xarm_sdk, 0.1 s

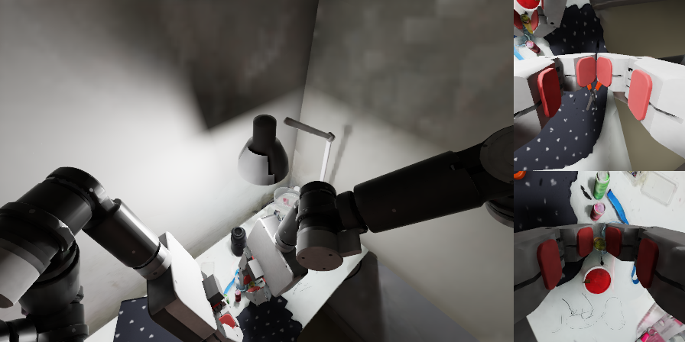R 315 10 43, -2 28 -96, 89 43 11, 16. L 183 36 165, -17 -38 -91, -88 -36 31, 7. Base. Camera 77 -1 757, 69 -2 -72, -1 -100 1
right.set_servo_cartesian([314.6, 10.1, 43.0, 173.4, -15.1, 117.6])
right.set_gripper_position(127)
left.set_servo_cartesian([182.9, 36.4, 165.1, 161.1, -16.0, -62.2])
left.set_gripper_position(53)
base.move(0.0, 0.0, 0.0)

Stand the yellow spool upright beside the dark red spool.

right.set_servo_cartesian([314.8, 10.0, 40.6, 173.2, -15.0, 117.5])
left.set_servo_cartesian([182.9, 36.4, 165.1, 161.1, -16.0, -62.3])
left.set_gripper_position(48)
base.move(0.0, 0.1, 0.0)
